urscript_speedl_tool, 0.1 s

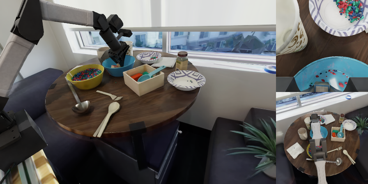R -131 304 705, 34 88 32, 68 0 -73, 27. Camera 335, -6 58 81, 100 10 0

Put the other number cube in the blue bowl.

speedl(in_tool([-0.007, -0.001, -0.001, 0.00, 0.00, 0.00]), a=5)
rq_move(255)
